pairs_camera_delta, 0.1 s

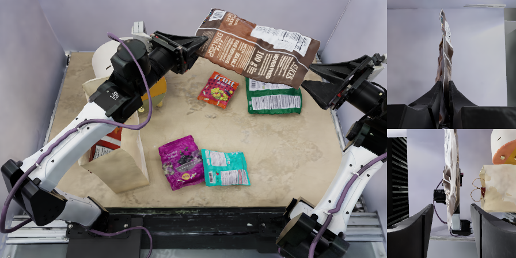R 266 -121 639, -69 -65 33, -3 48 88, 51. L 17 -210 680, 61 -70 37, -5 -49 -87, 9. Camera 972, 0 -48 -87

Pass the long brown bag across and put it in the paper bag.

R: position x=+39 y=+27 z=+30 rotation rx=-1.8 ry=+5.7 rz=+6.7 grip=+6 | L: position x=-17 y=+1 z=-21 rotation rx=+3.3 ry=-3.2 rz=+2.3 grip=-7
